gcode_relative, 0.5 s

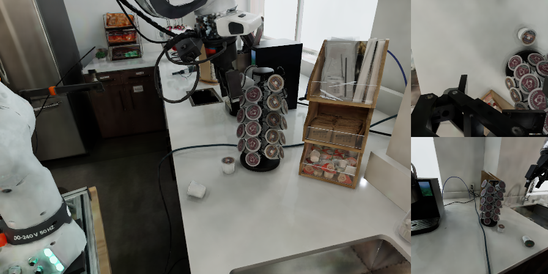R 487 -31 311, 14 2 -99, 26 97 5, 88. Camera 181 -559 551, 35 80 -48, 90 -44 -8

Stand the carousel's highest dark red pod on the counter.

G91 G1 X25.9 Y61.8 Z19.8 A-3.3 B-9.4 C1.5 S88.2
